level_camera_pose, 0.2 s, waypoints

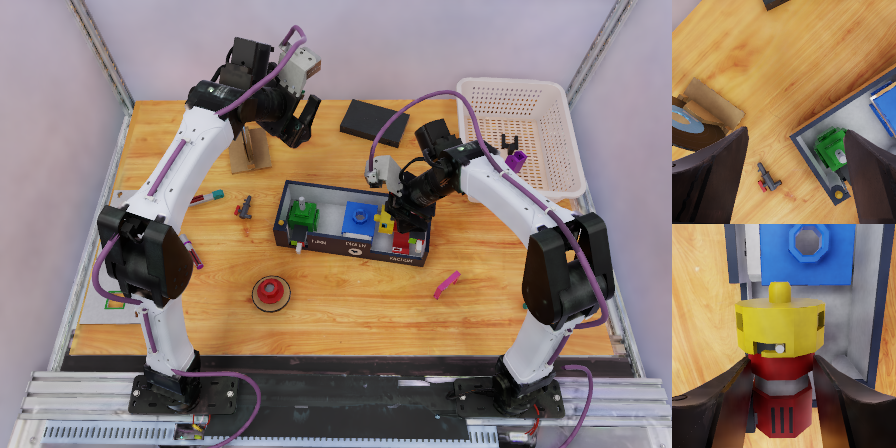R 133 850 501, -55 83 8, 17 1 99, 44. L -81 712 636, 50 65 57, 72 5 -69, 73. Camera 974, 0 87 50, 100 0 0
R533713375445583508517501599044 L480678409550565557572505431073

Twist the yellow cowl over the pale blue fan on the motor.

R534716376445583510517499599000 L480678409550565557572505431074
